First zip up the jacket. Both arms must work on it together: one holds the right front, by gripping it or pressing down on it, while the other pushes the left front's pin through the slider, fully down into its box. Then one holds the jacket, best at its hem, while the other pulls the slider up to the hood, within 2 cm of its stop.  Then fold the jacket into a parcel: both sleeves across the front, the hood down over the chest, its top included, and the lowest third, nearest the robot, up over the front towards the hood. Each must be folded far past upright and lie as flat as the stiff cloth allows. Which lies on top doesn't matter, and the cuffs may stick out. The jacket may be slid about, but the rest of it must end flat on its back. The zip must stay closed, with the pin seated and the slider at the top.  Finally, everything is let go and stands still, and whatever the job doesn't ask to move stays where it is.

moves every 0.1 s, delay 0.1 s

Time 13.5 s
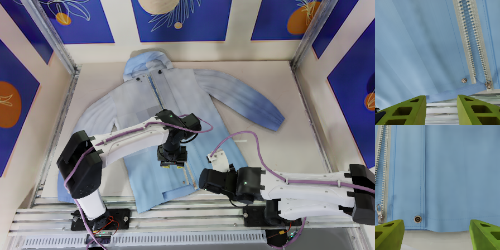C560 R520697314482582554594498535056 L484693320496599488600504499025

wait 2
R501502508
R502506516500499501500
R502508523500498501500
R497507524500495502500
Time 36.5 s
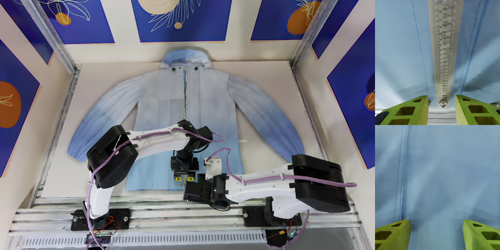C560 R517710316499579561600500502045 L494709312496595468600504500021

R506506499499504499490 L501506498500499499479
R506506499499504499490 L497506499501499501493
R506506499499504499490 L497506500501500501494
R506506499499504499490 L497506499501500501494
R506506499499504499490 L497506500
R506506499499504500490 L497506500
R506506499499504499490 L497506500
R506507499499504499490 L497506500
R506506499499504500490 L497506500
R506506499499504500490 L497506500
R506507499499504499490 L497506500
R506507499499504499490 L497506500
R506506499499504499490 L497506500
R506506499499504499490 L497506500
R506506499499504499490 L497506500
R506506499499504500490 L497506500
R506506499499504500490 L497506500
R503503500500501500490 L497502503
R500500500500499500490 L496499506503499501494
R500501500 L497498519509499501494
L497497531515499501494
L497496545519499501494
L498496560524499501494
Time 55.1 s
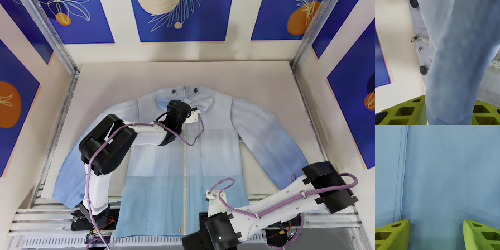C560 R517699276499594534600499503044 L486698392502542591499591458022

L504480497508499499490
L504480498508499499490
L504482498507499499490
L503486500505499499490
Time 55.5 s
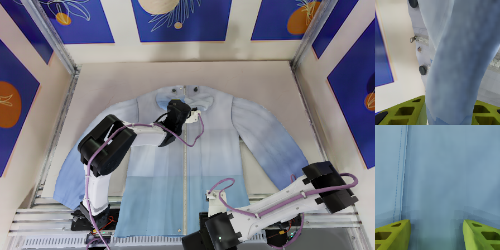C560 R517699276500594534600499503044 L486696391502540592500592460022

L502489501504499500490
L501493502
R498500500 L499495502
R498500500 L498497502
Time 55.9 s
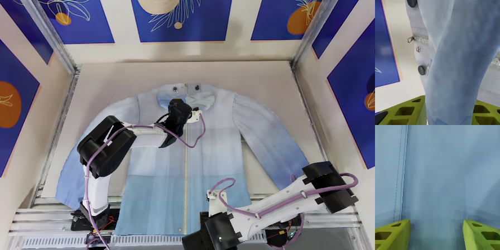C560 R518699276500594535600499502044 L488693391502537593499593463022

R498500500 L498498502
R497500500 L498498502
R497500500 L498498502
R498500500 L498498502
R498500500 L498498502
R498500500 L498498502
R498500500 L498498502
R498500500 L498498502
R498500500 L498498502
R498500500 L499498502
R498500500 L499498502
R498500500 L499499502
R498500500 L499498502
L499499502
L499499501
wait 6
L500500501500501499523
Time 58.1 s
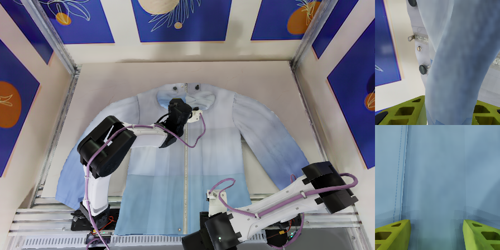C560 R518699276500594535600499502044 L487693391501536593500593464022

L500500501500501499523
L501500500500501499520
R501502495498498499490 L504501499
R501502493497497498490 L505501499
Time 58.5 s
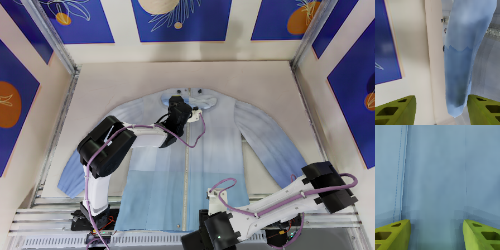C560 R517698278499593538600501499044 L487692391500536593500593464044

R501502493497497498490 L504501499
R501502493497497499490 L504501490
R501501493497497499490 L503503481
R501501494497497499490 L501504473
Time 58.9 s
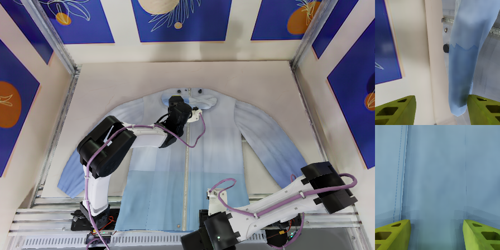C560 R517698278500592538600501499044 L486692390500536593499593464044

R501501495497498499490 L503504468
R501500506497498500490 L498500468499500496500
R501499518497498500490 L491495470498498494500
R501498531498498500490 L483490471496497493500
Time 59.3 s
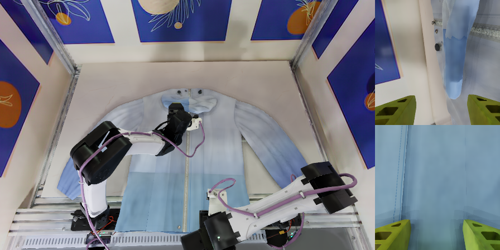C560 R517699277501593536600499500044 L487692381503537593498593463044

R502498542 L479490469493496493500
R504500547 L471499475491495490506
R504501549502497501490 L465508481488494487506
R503501537502496501490 L471517488488495490500
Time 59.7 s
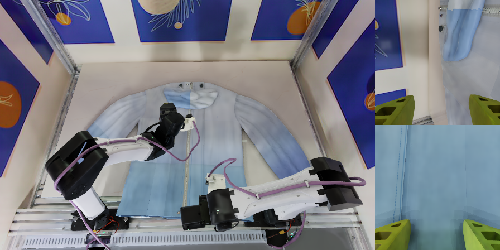C560 R517698287501594533600499498045 L481684375503537593508593463047

R503506536505496501490 L466519491487494488500
R502510538509495500490 L464518491487493485500
R502509532509496500490 L472517491489495488500
R503516534515497500490 L472514492489495486500
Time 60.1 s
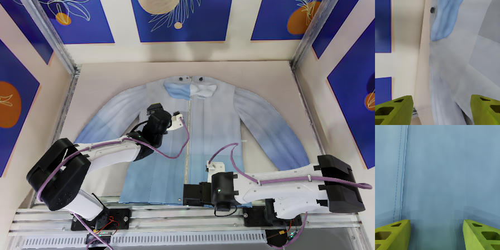C560 R518699300500594534600500498045 L469683373502544590524587457050

R503524534520497500490 L472515491488496485500
R502522531519498500490 L475518490488497488500
R501520532518500500490 L471516490488495486505
R500519534517501500490 L470517490487495483505
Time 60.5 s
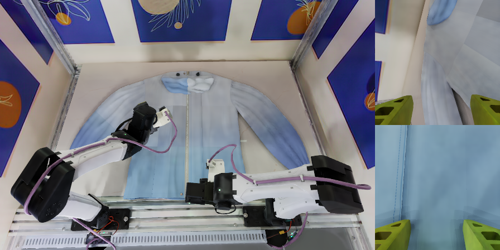C560 R518705307499589546600500501045 L459682373501548588537581455051

R501516532515501500490 L462519489486494481500
R502511528513501500490 L459519488485493479500
R503506519509500500490 L464520487485495478500
R503503514507500500490 L467522486485496477500
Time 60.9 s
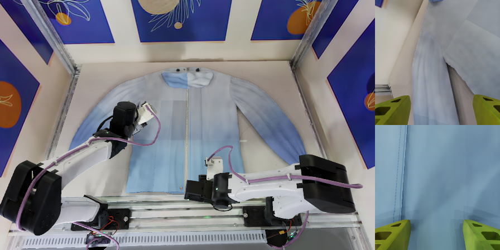C560 R518709313499584555600500501045 L444681373501553585555570455054

R502502511506500500514 L468524486484496477505
R502501510506501500508 L470525485484496476505
R497494511506501503507 L471525486485496476500
R491487511506501506500 L473524486486497475500
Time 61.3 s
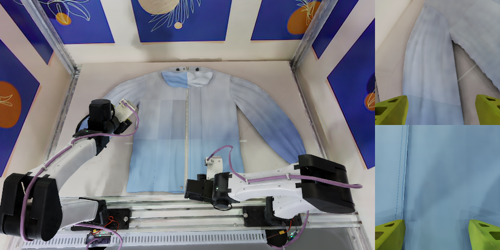C560 R518710314499583556600500502054 L429683372504560580572554456059

R489477510506501507500 L473523487487497474500
R486468509505501509500 L474523488487497474500
R493463508504501505500 L475524490486497473500
R504465505503501500500 L476523493486497473500
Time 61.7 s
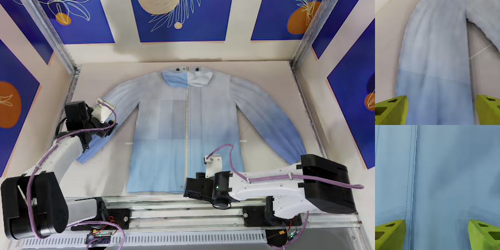C560 R515706315496582558600504502054 L413687369508565576585535461059

R522472513503499497500 L480518495488498474500
R535478521504498496500 L485516495490499476500
R541479528505496498500 L489516494491499477500
R531488519504495497500 L498515494492501482500
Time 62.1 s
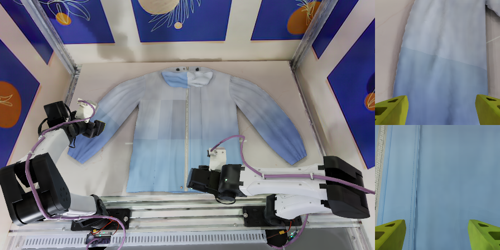C560 R520697320495580559600505501054 L401691369514569571593516466059

R528492517503493496505 L506512495494502486500
R527493519502491497505 L512509496496504489500
R533492524502491499500 L511508497496503491500
R519491517502492502500 L509509497496503491500
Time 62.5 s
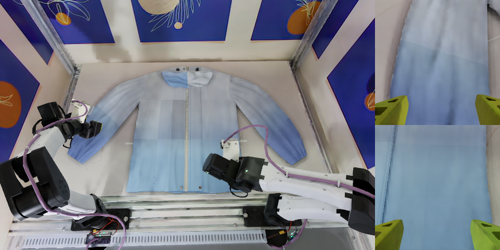C560 R532695327498579561600500503058 L399692368518569570594509467059

R512491517503489502500 L508509497496502492500
R513493520503488502500 L507508497496502493500
R522492526503489504500 L505505497497501495500
R523489528505488505500 L502502499
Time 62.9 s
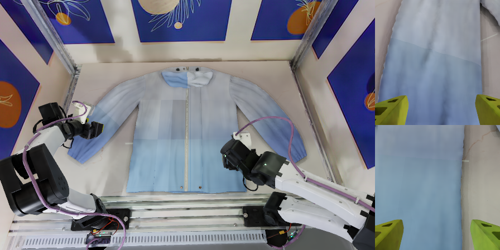C560 R541694331497580560600498507058 L401694368523570568593504464059

R519489529506484505500
R515490529506482504500
R514491531507481504500
R513490533509481505500
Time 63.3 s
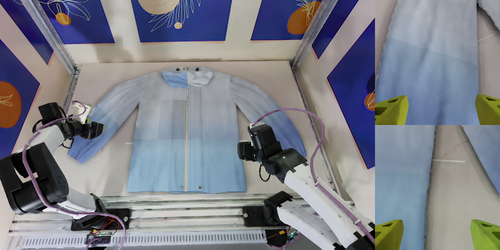C560 R556693340496581559600498508058 L402694367526570567593500464059

R514491535510481505500
R514491537511481505500
R515490539512481504500
R516486542514482504500
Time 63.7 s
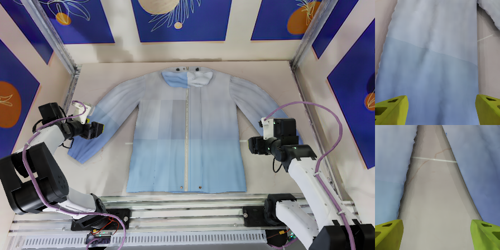C560 R567696346490582556599501515058 L402694367526570567593500464059

R518481546517482503500
R520477550519483502500
R521479548518484502500
R513479540517486501500
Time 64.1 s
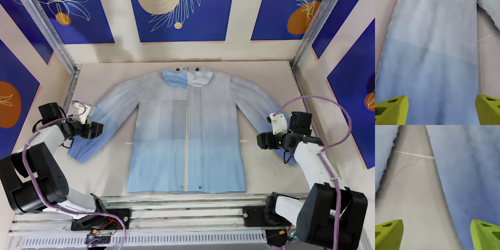C560 R576700353483582555597504524058 L402694367526570567593500464059

R511479536517488501500
R509480532516489501500
R512482531514491501500
R511482530513492501500
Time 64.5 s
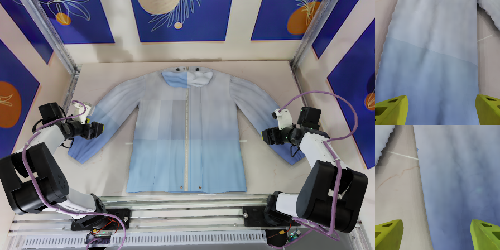C560 R581700359478579557595504531058 L402694367526570567593500464059

R508482527513493501500
R506482525513493501500
R506483523512494501500
R507483523512495501500
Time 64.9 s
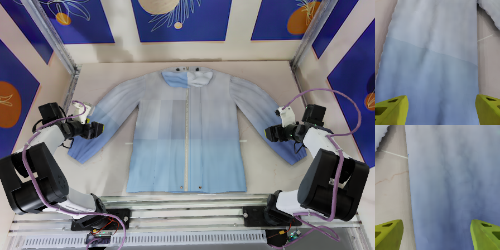C560 R584700362475578557594504535058 L402694367526570567593500464059

R507483522511495501500
R507484522511495501500
R504483520511495501500
R502484517511496501500
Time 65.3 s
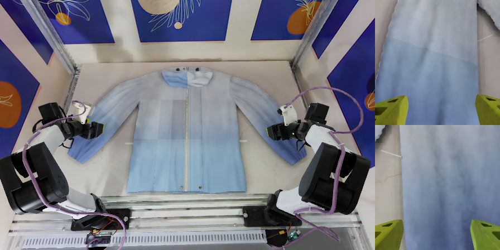C560 R587701364474578558593504536058 L402694367526570567593500464059

R500483516510496501500
R500483516510497501500
R500484515510497501500
R500484515510497501500
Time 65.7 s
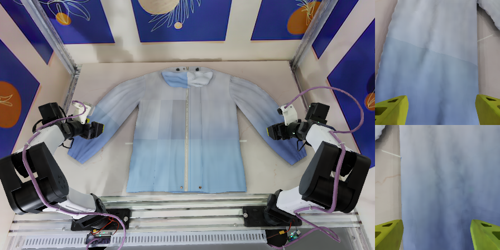C560 R587700365474577558593503537058 L402694367526570567593500464059

R501485514509498501500
R501489510506499500500
R500493506504499500500
R500498502
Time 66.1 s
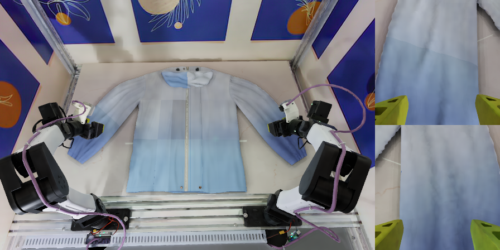C560 R587697368472572563592501539058 L402694367526570567593500464059

hold
hold
hold
R500502499
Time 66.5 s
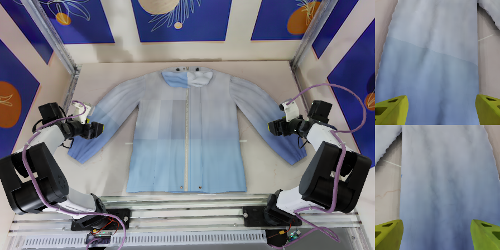C560 R587696369472571564592501540058 L402694367525570567593500464059

R500502499
R500502499
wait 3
R495508507499503500487 L505507506501501501486
R490515516499505500487 L509514513501501501486
R492525514499505500493 L508523512501501500493
R494530508498504500500 L508526508
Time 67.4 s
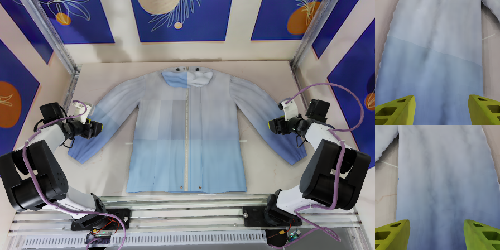C560 R586698372472571565592500539046 L401696369525571566594500465046

R500527500498505500500 L506521503
R500523499499504500500 L506520500
R501519499500503499500 L507518500
R500517499499503500500 L507516499
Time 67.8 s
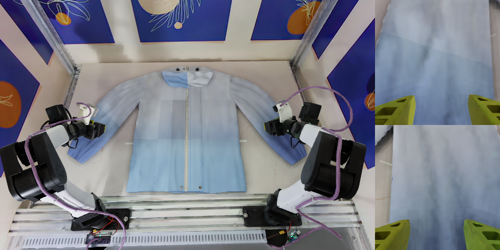C560 R585704373473571565592501538046 L401702371525570567594500465046

R499513497498503500500 L508512497
R499509497498503500500 L508507497
R499508496498503500500 L508506497
R499508495497503500500 L509506496
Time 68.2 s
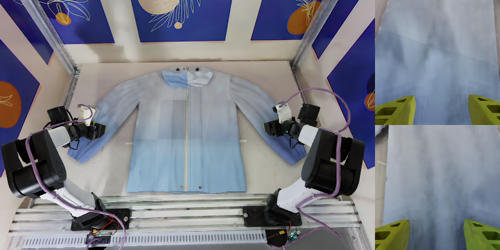C560 R585706374473570566593500538046 L401704372524569568594501465046

R499512494497503500500 L509510495
R498516493497502501500 L508512496
R498517494497502501500 L504512498
R498513497 L502509500
